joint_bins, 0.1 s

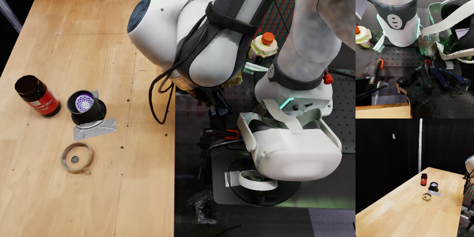R joints 18 -6 -1 -165 14 125 1, 165 93 87, -59 3 -81, -2 100 6, 9. Camera 274 405 621, 3 -46 -89, -100 -7 0

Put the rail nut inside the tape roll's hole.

128 128 128 128 128 128 128 1
